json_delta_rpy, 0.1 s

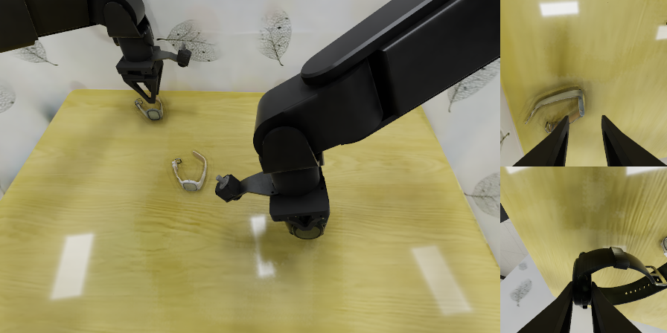R 319 -56 114, -29 -28 -92, 96 -9 -28, 18. L 633 257 76, -17 4 -98, -98 -6 17, 34. Base. Camera 219 24 443, 51 1 -86, 0 -100 -1

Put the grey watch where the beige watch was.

{"right": {"grip": 0.00}, "left": {"position": {"x": -0.5, "y": 2.7, "z": -0.3}, "rotation": {"roll": 0.1, "pitch": 0.0, "yaw": 0.4}, "grip": 0.35}}
